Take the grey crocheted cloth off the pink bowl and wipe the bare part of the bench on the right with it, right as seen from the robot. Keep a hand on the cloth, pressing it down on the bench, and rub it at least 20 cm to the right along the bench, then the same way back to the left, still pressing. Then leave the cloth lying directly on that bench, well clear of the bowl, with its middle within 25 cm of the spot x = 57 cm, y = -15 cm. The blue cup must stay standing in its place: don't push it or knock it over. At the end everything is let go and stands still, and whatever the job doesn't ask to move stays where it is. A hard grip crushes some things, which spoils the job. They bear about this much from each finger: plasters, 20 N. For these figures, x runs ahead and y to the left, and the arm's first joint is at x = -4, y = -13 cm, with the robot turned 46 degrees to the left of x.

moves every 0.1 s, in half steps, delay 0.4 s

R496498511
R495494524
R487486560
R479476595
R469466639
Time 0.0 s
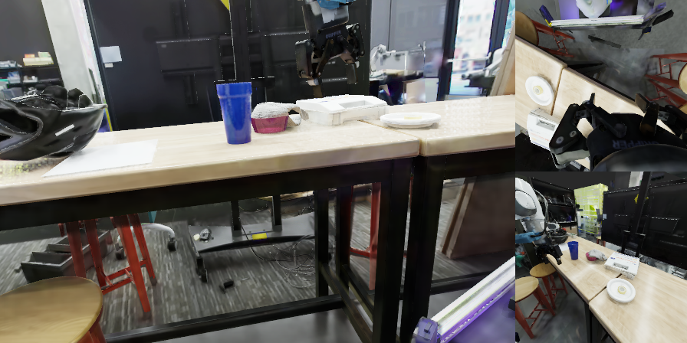C518 R538513400520598510419522445088e622428323

R460462665
R454464681
R449466688
R445472689496500501500
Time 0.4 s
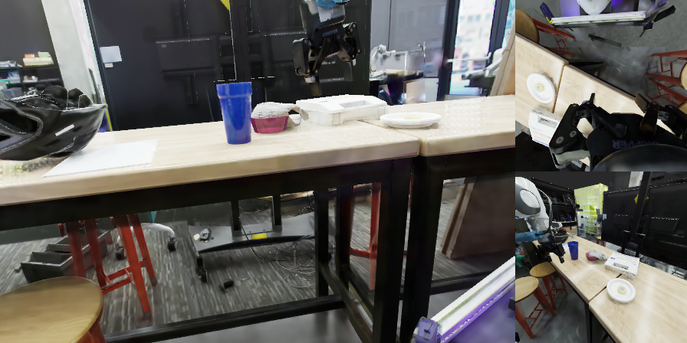C518 R537511406519598511419522446088e620427327

R443476688495504503500
R443480686492510508500
R442484684489516513500
R442488684487520515500
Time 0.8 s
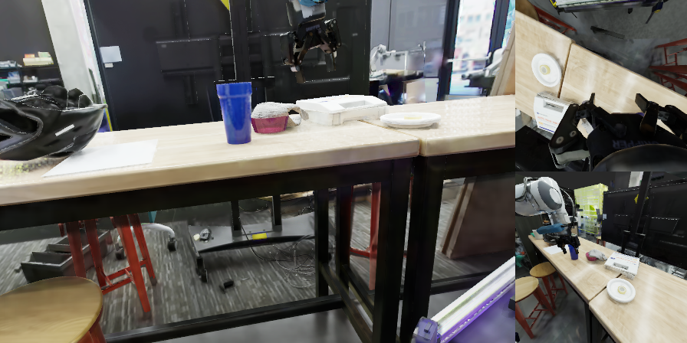C518 R532506429518598511418521446088e610426342

R440494682488522519500
R440498664486522520500
R440502647486520520500
R452500610487516515500
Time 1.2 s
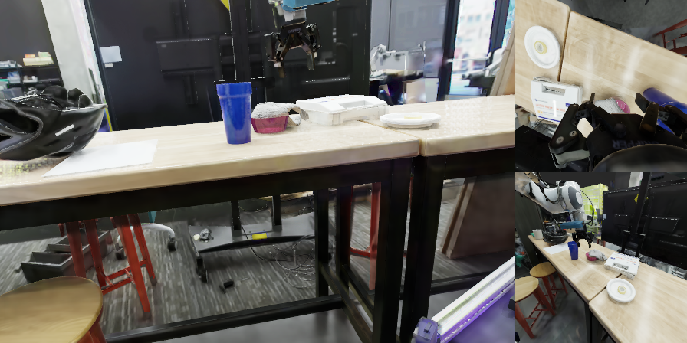C518 R525504455513599508414515451088e600429362

R459496581491514512500
R472492546492510508500
R483488523493508506500
R489486507495504503500
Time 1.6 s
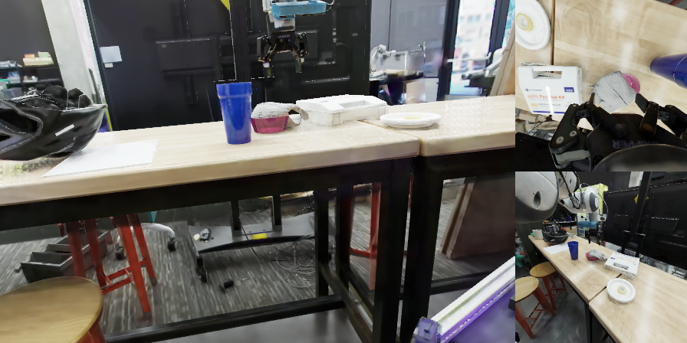C518 R518505479505600504409506459088e592438381

R494486501
R495488497
R495492495
R495494497
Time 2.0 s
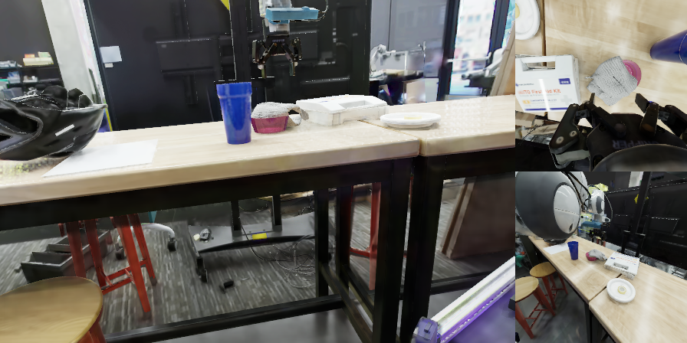C518 R515506486501600501407502462088e588445390

hold
hold
hold
hold
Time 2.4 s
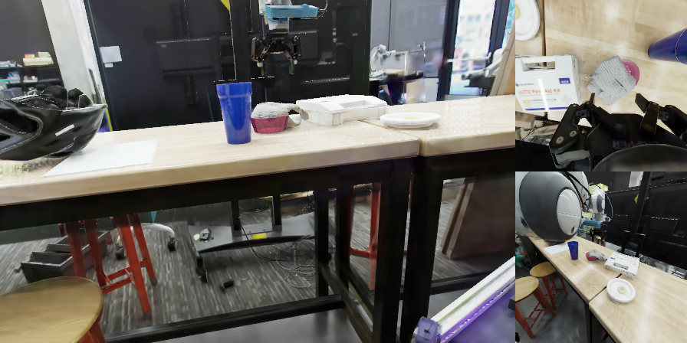C518 R514504487501600500407501463088e588445391

hold
hold
hold
R500510500500500500460
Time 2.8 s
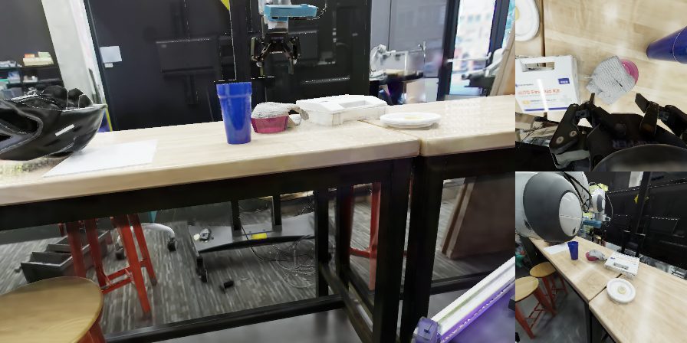C518 R514504487500600499407500463088e587446391

R496518501500498500460
R493542504500496500460
R488562509502494500468
R488570509502494501478
R490570511504494501487
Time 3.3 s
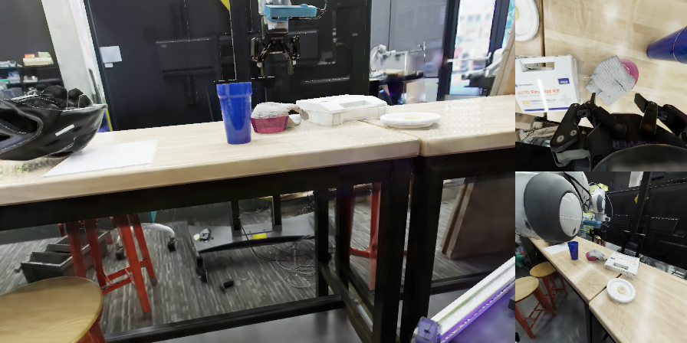C518 R514504487500600499407500464081e587446392

R496562509504494501500
R499554506504494501500
R503546503504496501500
R505540503506496501500
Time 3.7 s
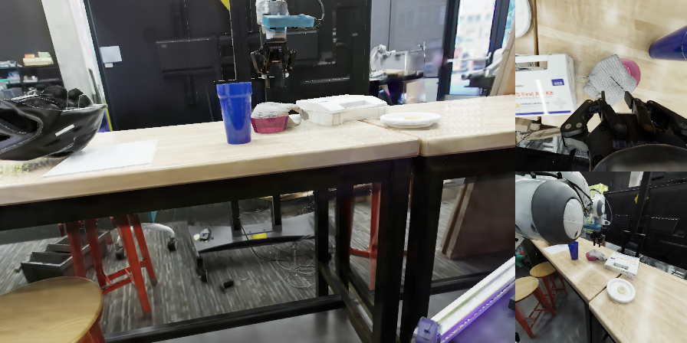C518 R512510487501600498407500463048e586448393

R507528504506496501500
R507516504506496501500
R509508504506496501460
R509506504506496501460
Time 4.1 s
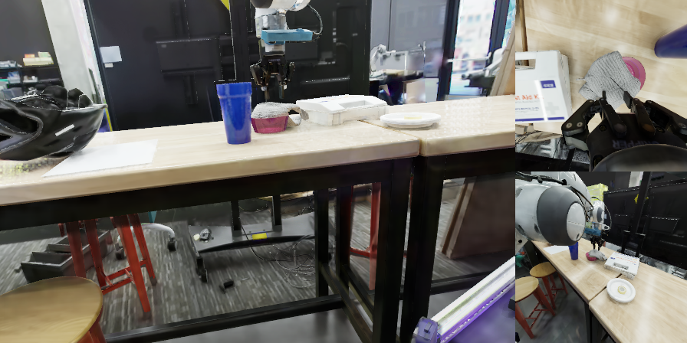C518 R511519487500600497407499462044e586449394

R511508504504496499460
R513508503504496499464
R513508501504496499464
R513508501504496499464
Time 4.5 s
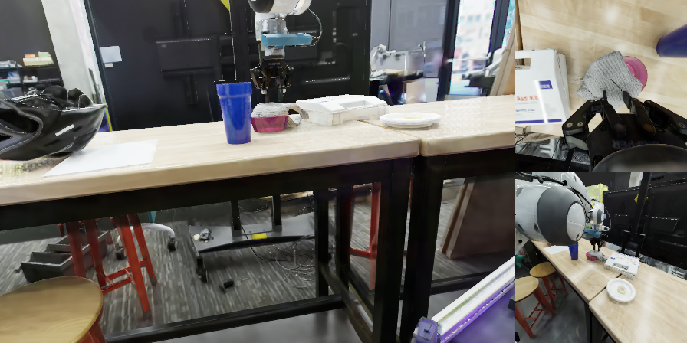C518 R510521488500600498407499462039e586449394

R515506501
R513506501
R513506501
R511506502
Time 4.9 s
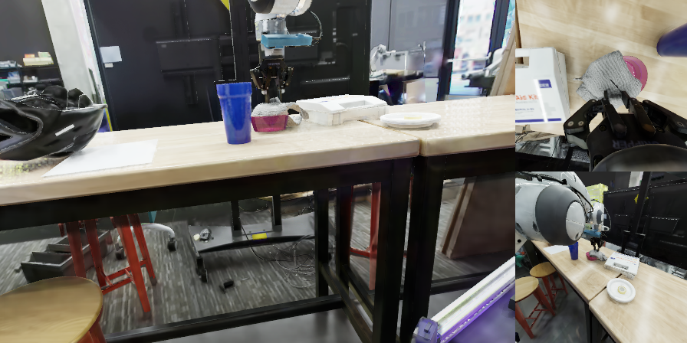C518 R510521488499600499408499462036e586448394

R509506502
R506506501
R504506501
R504504499
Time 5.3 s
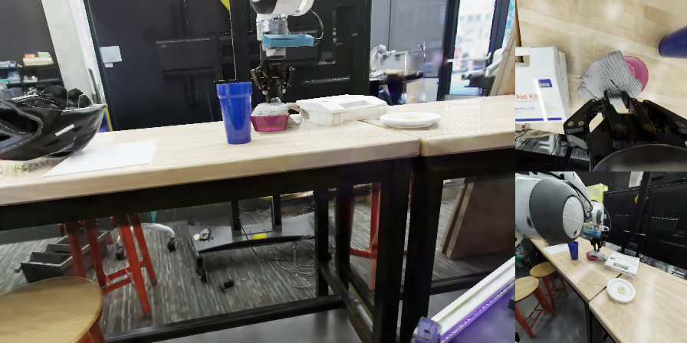C518 R511521488499600500408499460036e587447393

R504504499
R504504499
R502504500
R502504500
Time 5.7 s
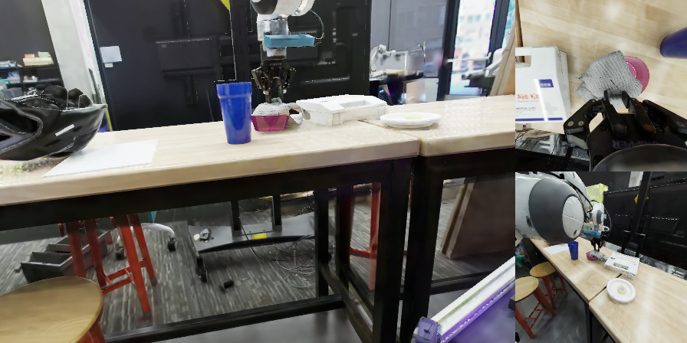C518 R511522488499600500408500460036e587447392

R502504500
R502504500
R502504500
R502504500
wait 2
R502492500
R502482500
R502458500
R500436498
R497428497
R489424496
R483438496
R481452496
R479464497499500502469
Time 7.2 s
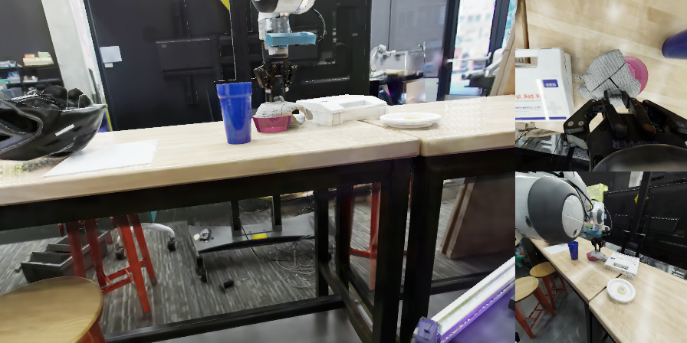C518 R513520488501600500408501461036e587447392

R478470495499500502477
R478472495499500502486
R477476497499500504494
R478482501
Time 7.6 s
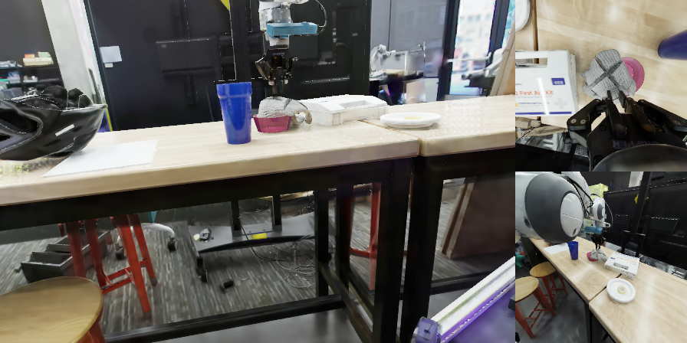C518 R514515488501600500408501461019e587446392

R482490504
R487496505
R493502504
R494502501
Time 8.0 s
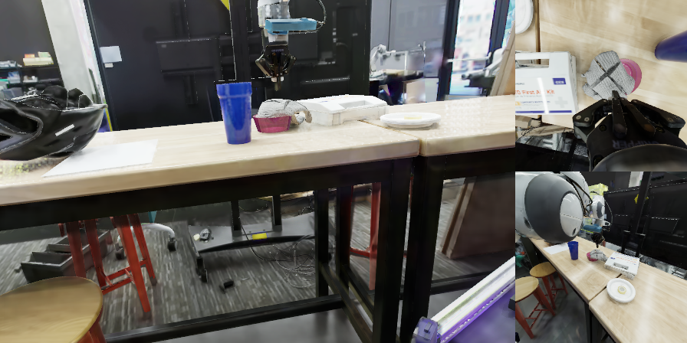C518 R513512487502600500408502460000e587446392

hold
hold
R501498498
R503498497
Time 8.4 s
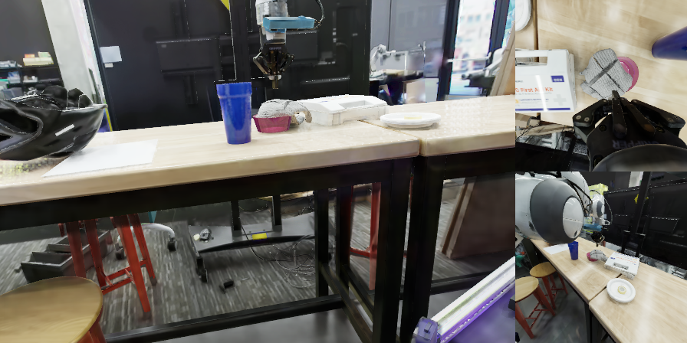C518 R512511488500600500408500460000e586447393

R503498497
R503500497
R503500497
R503500497
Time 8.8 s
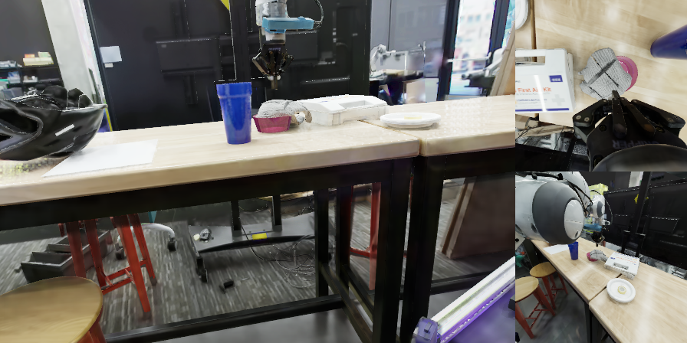C518 R511511488500600500408500460000e586448393

R503500497
R510504498500500498531
R514510499500500498531
R527524502500500500528
R536536504500500500519
R534542504502498500510
R528540504
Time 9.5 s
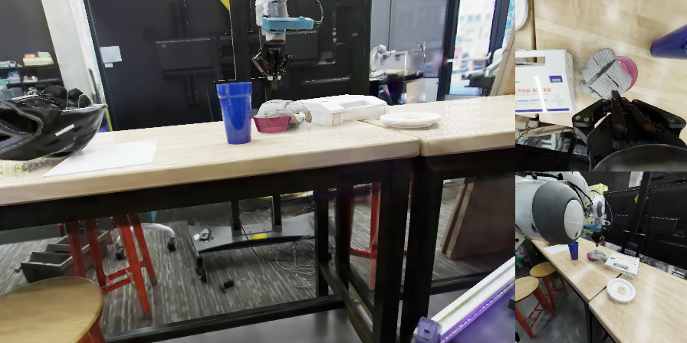C518 R511511488500600499408500461003e586448393

R516534500504496501500
R510528498504494501500
R508516498505494503500
R506508499505494503500
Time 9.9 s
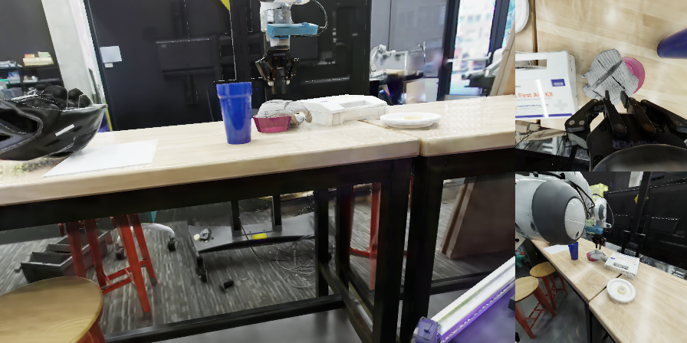C518 R515516489501600498407500463031e587448393

R508504500504494501469
R508504500504494501469
R509504502504496501472
R509506502504496501482
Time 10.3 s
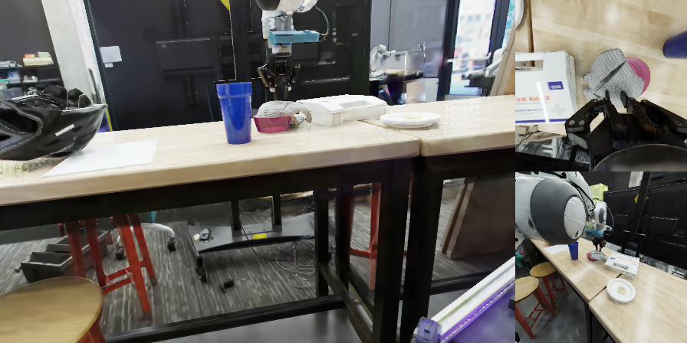C518 R516520489501600498407500463031e588447393

R507504503504496501490
R504502501502496501491
R504500501502498500491
hold
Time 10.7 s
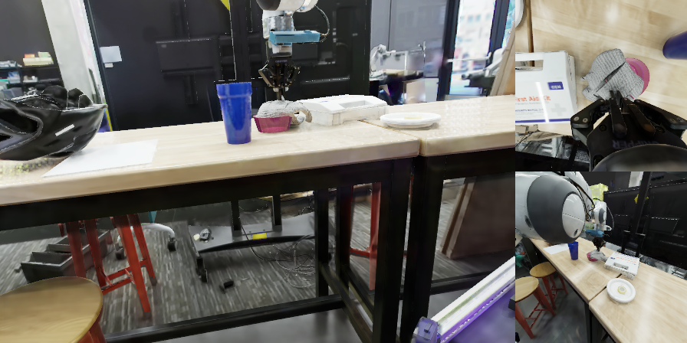C518 R516520489500600498407500462009e588446393

hold
hold
hold
hold
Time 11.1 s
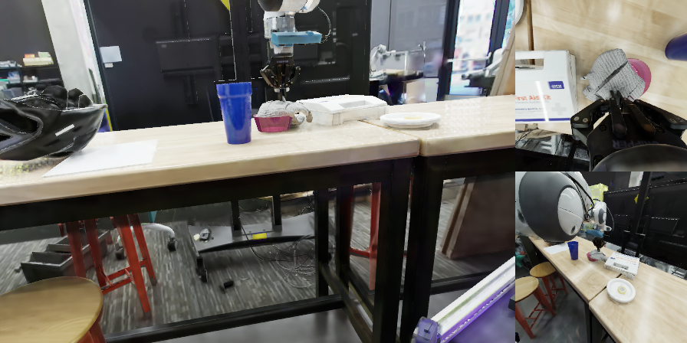C518 R517520489500600500408500460009e589445391

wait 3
R499490502
R499478502
R499454502
R500432500
R500410498
R498398499
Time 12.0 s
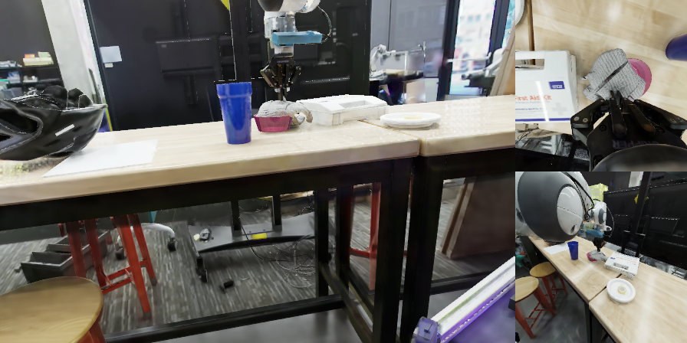C518 R517520489500600500408500460009e589445391

R495374497
R493358497
R502346501503500503491
R512344509508500508491
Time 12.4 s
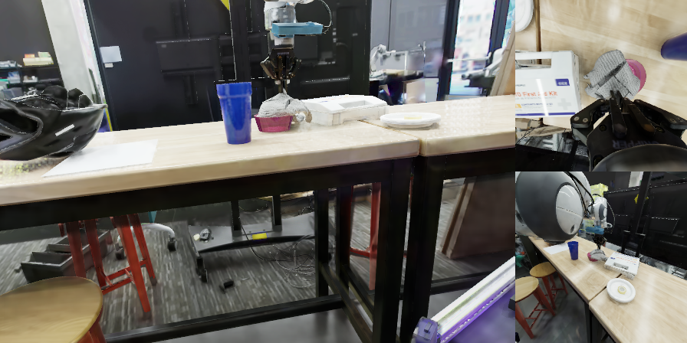C518 R517515489500600500408500461009e589445391

R557380524507496503491
R599414530501494496491
R642454537499494494491
R664480542499492494491
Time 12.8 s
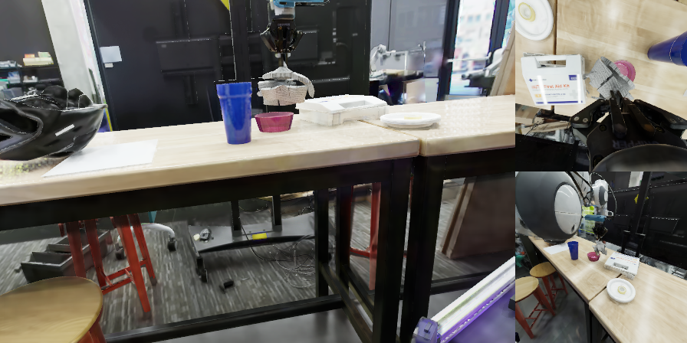C518 R519496488500600501408500461009e589445391

R675496539501492494491
R676502531503492495491
R668502527508492498491
R665502521508492500491
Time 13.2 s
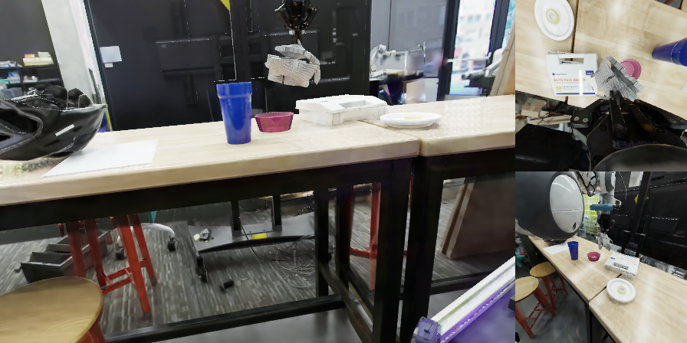C518 R530480493500600505409502459009e592444391

R663502520508492500491
R663502520508490500491
R662502524510490500491
R661502528510490500491
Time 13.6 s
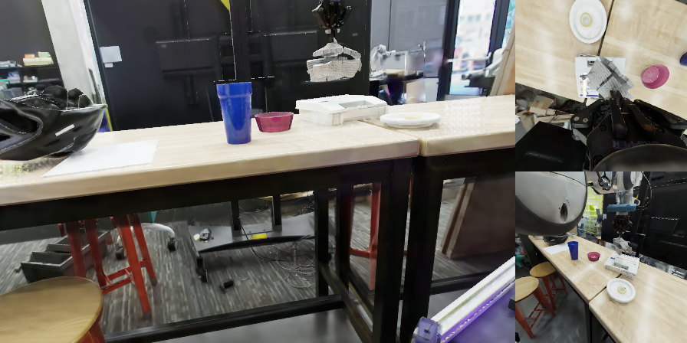C518 R561481503503600507411506456009e602439388

R659502531510490500491
R656502534510490500491
R650502537512490499491
R647500540512488499491
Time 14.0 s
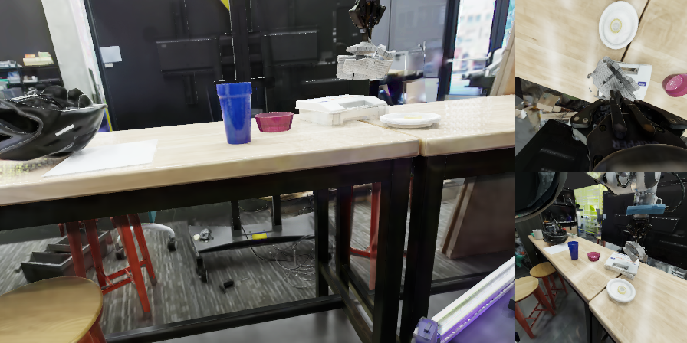C518 R589481508505599511412509453009e609435384

R627512544512490499491
R612522550511492502491
R582550561509494502491
R562572572507494503491
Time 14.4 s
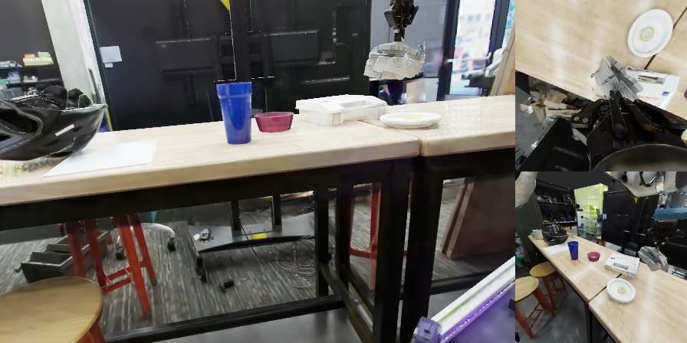C518 R613483512506599514414512450009e614434383

R539594579506496501491
R523604583506496501491
R510600571
R503590557502498501491
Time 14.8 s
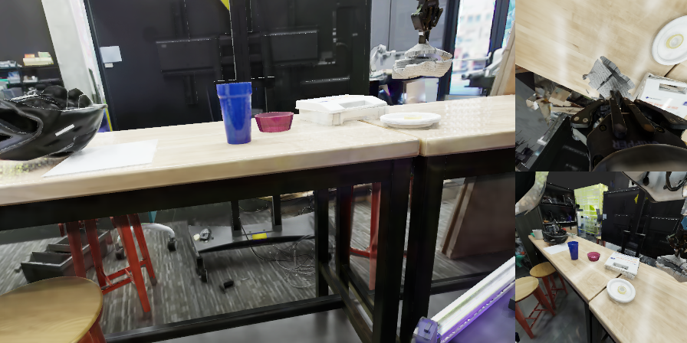C518 R636487518506598519416516448009e619436385

R496570526495498505491
R488554501487498507491
R484542483483498508491
R478536468479498509491
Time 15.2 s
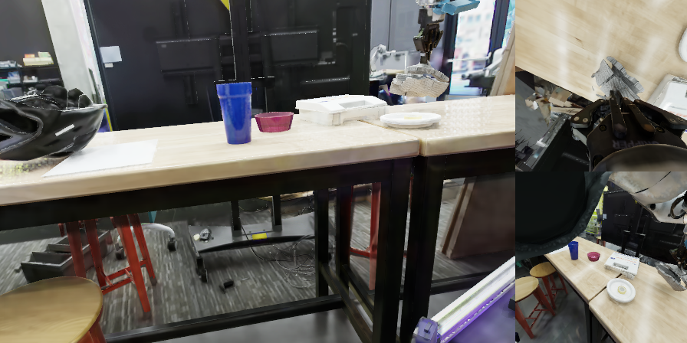C518 R642503526507598521417517447009e621440393

R474536461478498509491
R474538459478498509491
R475536465479498509491
R477532471481498508491
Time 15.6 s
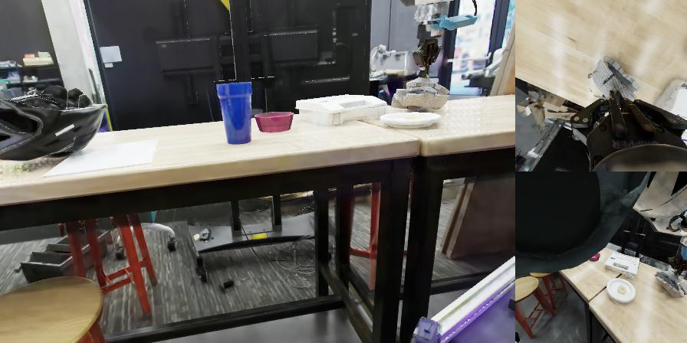C518 R642513526505599514416512447009e622443396

R480522484487498505491
R484512493493498504491
R484502502497498503540
R484496504497498505540
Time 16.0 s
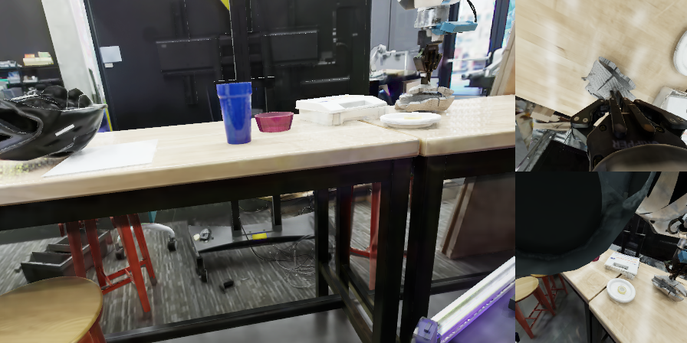C518 R641519519502600504416504446009e622444397

R485488508497484505540
R486480509497470503540
R487476513499450502540
R487476515499434502540
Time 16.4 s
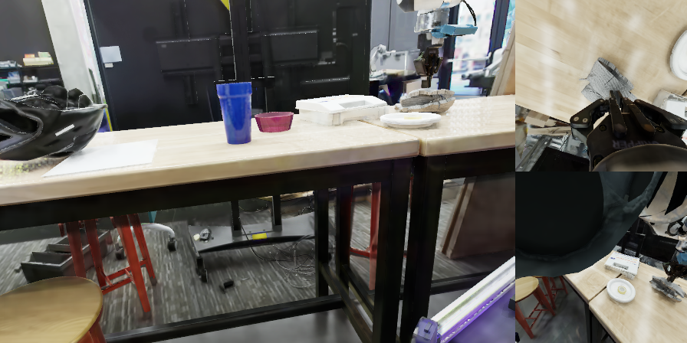C518 R640521517502600501416502446015e622444397

R490480517499424502540
R491484516497418503534
R494488518498424500525
R496490519498428500517
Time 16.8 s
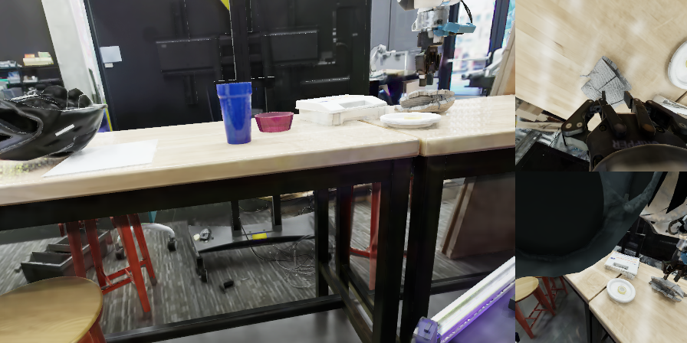C518 R640519517501600500426501433050e622444397

R496494517498446499508
R495494515498460499500
R495494515498476499500
R495494513498486499500
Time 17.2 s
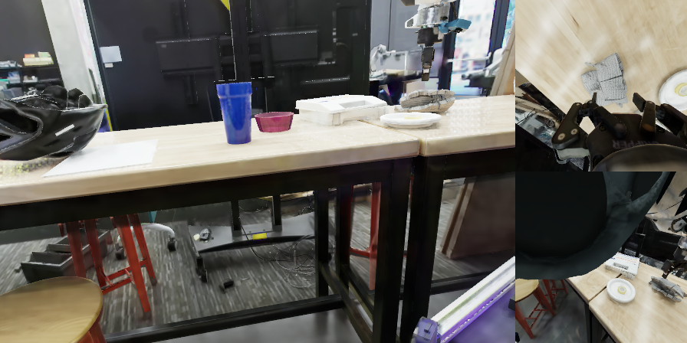C518 R639517517500600501453501412080e623444397

R497494513498492500500
R497496513
R497496513
R495496513
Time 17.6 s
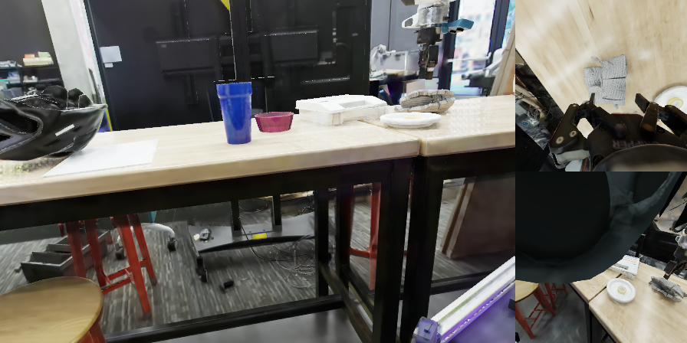C518 R639517518500600501475501403088e624445398

R497494513
R499494513
R500494508
R501496504
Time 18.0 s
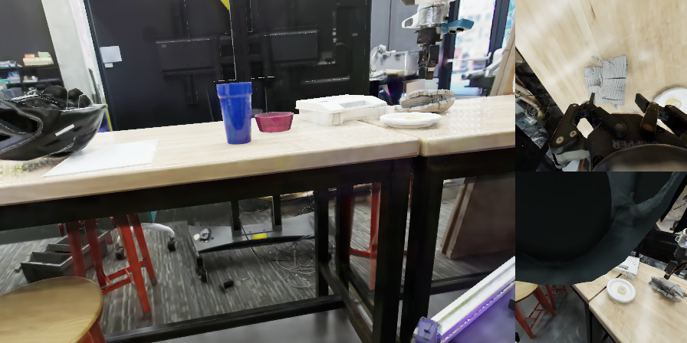C518 R639517518500600500477500403088e624445399

hold
hold
hold
hold
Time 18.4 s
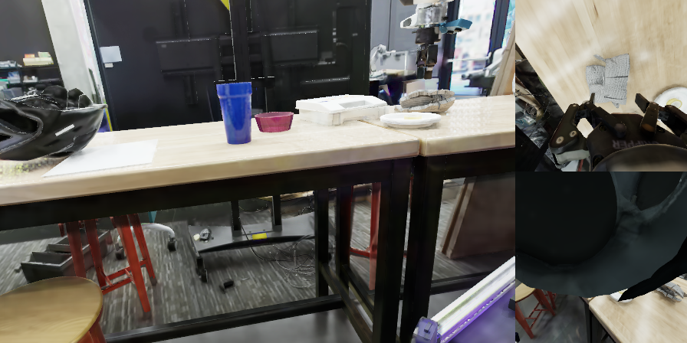C518 R639517519500600500478500402088e625447400

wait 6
R499504494500498498500
R498510492500496498500
R497526486500490500500
R496538482500486500500
R499548486502486500500
R502552491504490499500
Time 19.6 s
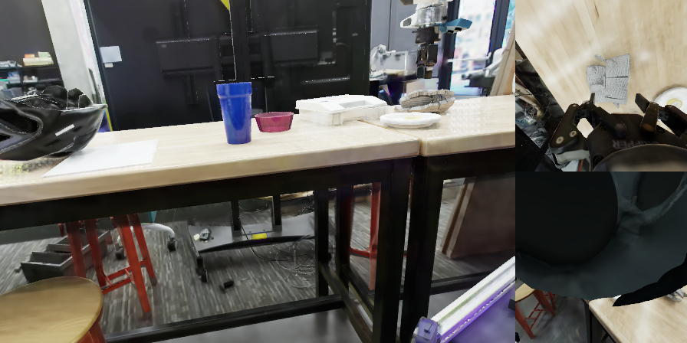C518 R639517520500600500478500402088e625447400

R503550493504494499500
R503550495504496499500
R503540497506496499500
R504534499506496501500
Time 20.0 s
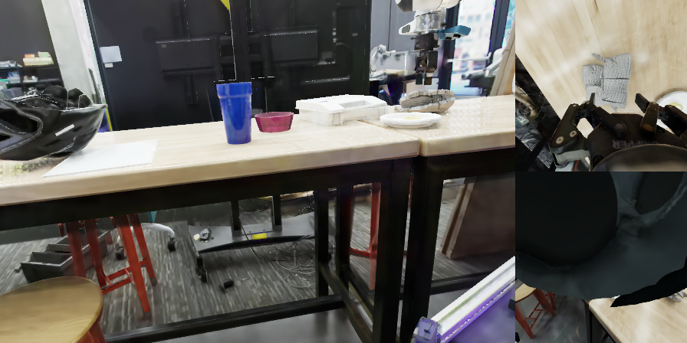C518 R638522518500600498482498402088e625447400

R504520501506496501500
R504510499504496501500
R504504499504496501460
R502502500504496501460
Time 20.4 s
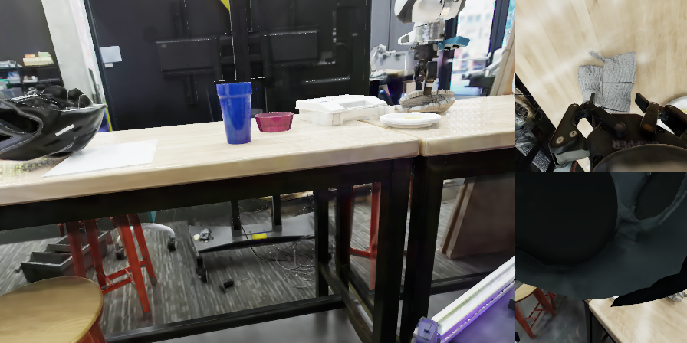C518 R638530517500600497483498401088e625447400

R502502500504498501460
R503504497502498500460
R504508493500498500460
R506512492500498500460
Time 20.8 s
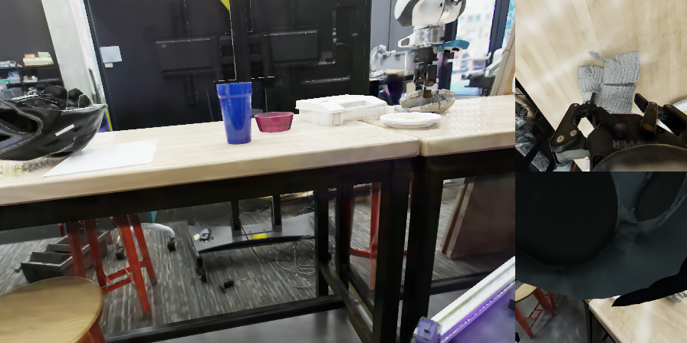C518 R638532518500600498484498401081e625447400

R504514493500500500460
R504514493498500500460
R503514493498500500460
R503514493498500500460
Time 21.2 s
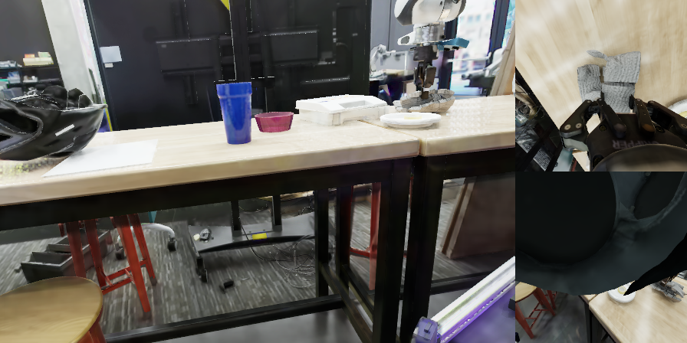C518 R638530518500600500485500401050e625447400

R503514493
R503512493
R503512493
R503512493
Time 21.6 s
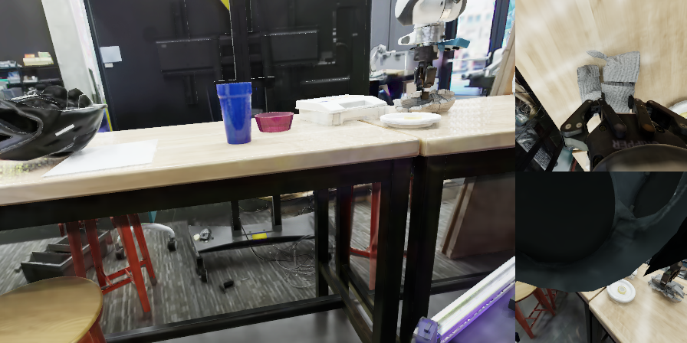C518 R638530518501600501485501401048e625446399

R503512493
R503512495
R503512495
R503512495
R503512495
R503512495
R503512495
R503512495
R503512495
R503512495
R503512495
R503512495
R503512495
R511514493
R521516493
R551516490
R579516488
R611516484
R633518481
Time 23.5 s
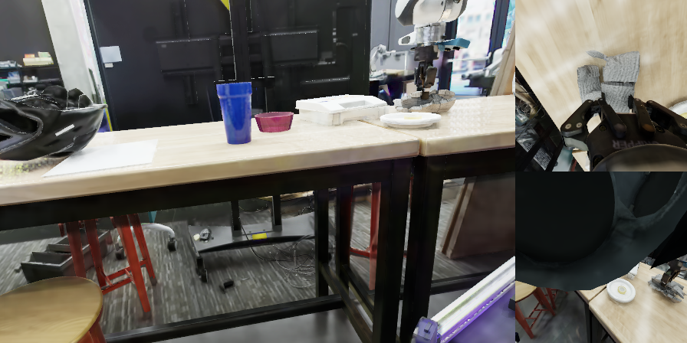C518 R638530518501600501485501401048e625446399

R644520483
R646520485
R639520490
R634518495
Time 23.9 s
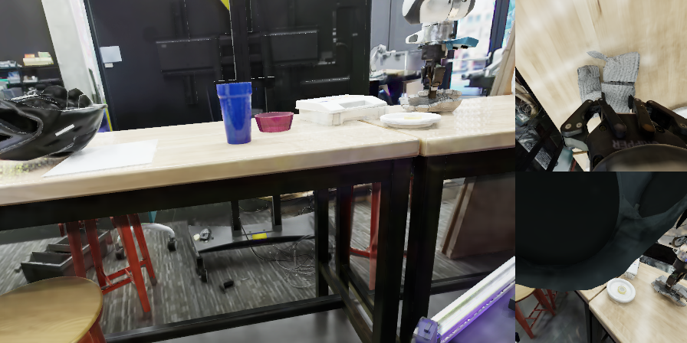C518 R646530517500600501486501401048e628446398

R633518500
R636518503
R639518505
R639518507
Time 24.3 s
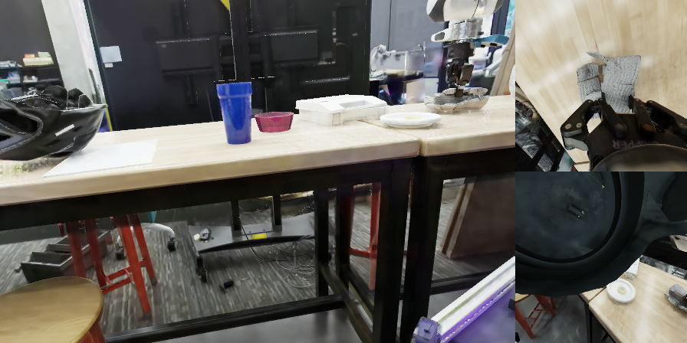C518 R665530513500600502485502401048e633446397

R639518507
R640518509
R632518510
R626518512
